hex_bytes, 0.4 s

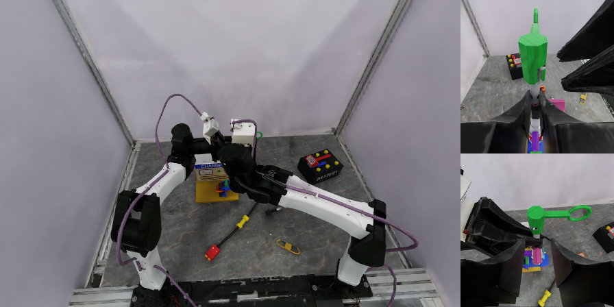R 20 515 472, 1 15 99, 100 2 -2, 39. L 16 572 514, 100 -7 3, 3 0 -100, 12. Camera 893, -1 76 66, 100 2 0

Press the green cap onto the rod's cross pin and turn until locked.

7EE8317F78027D87FC892800800800800800800FFF
